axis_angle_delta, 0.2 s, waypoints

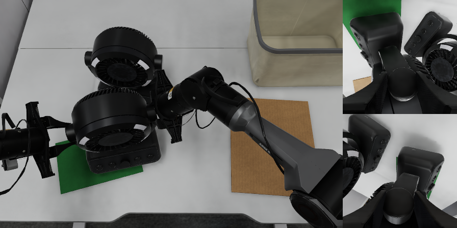R 331 56 208, 21 44 -87, -91 -25 -34, 39. L 272 266 206, 46 -50 -73, 89 26 38, 38. Camera 0 3 854, 45 2 -89, 2 -100 -2

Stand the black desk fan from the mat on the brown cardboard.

right position: -0.3 -10.0 -0.5; rotation: -0.06 -0.02 -1.00 2.0; gripper: 2.0
left position: 1.8 -9.7 0.0; rotation: -0.17 0.08 -0.98 6.0; gripper: 2.0
